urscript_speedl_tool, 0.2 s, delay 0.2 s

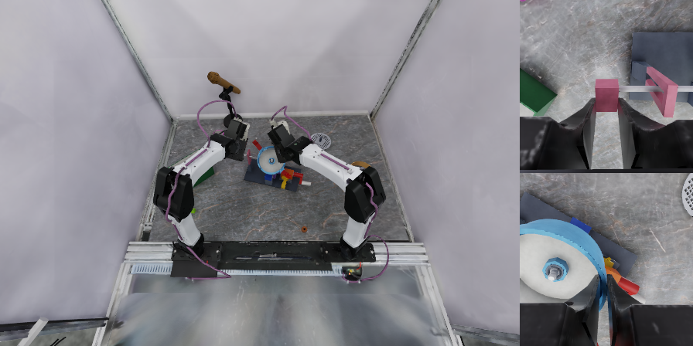R 66 804 543, -6 76 65, 96 -12 23, 8. L -141 833 568, 4 83 55, 96 13 -26, 22. Camera 971, -4 87 50, 100 5 0

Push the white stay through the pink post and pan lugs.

speedl(in_tool([0.001, -0.002, 0.000, 0.00, 0.00, 0.00]), a=5) # right
rq_move(255) # right
speedl(in_tool([-0.004, -0.003, 0.009, -0.07, 0.23, -0.03]), a=5) # left
rq_move(255) # left
